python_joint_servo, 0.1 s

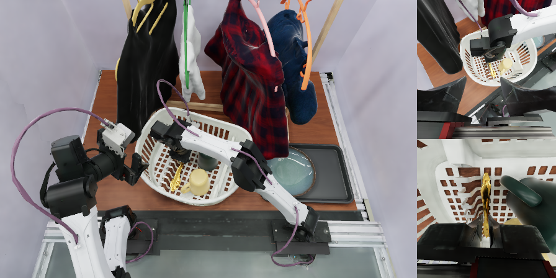R joints 61 145 133 -72 18 78, 266 127 44, 31 -8 -95, -31 -95 -3, 14. L joints 18 37 66 -70 44 31, 156 240 305, 72 -51 -47, -57 -82 0, 86. Camera -151 30 965, 48 0 -88, 1 -100 1
right.servo_j([1.060, 2.535, 2.325, -1.262, 0.317, 1.363])
right.gripper.move(0.014)
left.servo_j([0.310, 0.639, 1.160, -1.227, 0.777, 0.541])
left.gripper.move(0.086)

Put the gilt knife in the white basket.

right.servo_j([1.063, 2.547, 2.349, -1.312, 0.341, 1.362])
right.gripper.move(0.000)
left.gripper.move(0.087)
